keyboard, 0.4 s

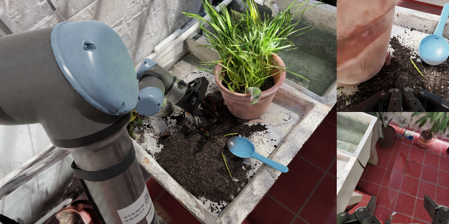R 459 340 94, 23 88 41, 89 -2 -45, 88. L 11 738 487, 66 72 -23, -33 0 -94, 1. Camera 753, -18 79 59, 98 22 0

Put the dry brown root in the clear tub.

L> a26 r29 w10 x1
